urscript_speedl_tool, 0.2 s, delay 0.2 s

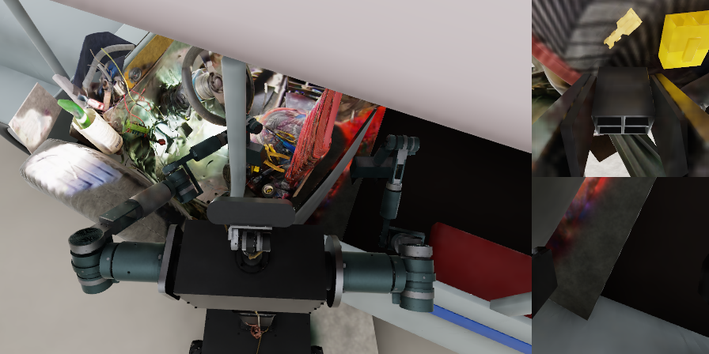R 398 1126 586, -2 100 3, 100 2 -1, 80. L -72 1234 696, 2 97 -23, 91 -11 -39, 27. Camera 1263, 1 88 47, 100 -1 0

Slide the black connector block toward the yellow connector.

speedl(in_tool([0.000, 0.000, 0.000, 0.00, 0.00, 0.00]), a=5) # right
rq_move(0) # right
speedl(in_tool([0.001, 0.003, 0.012, -0.01, -0.01, -0.01]), a=5) # left
rq_move(128) # left
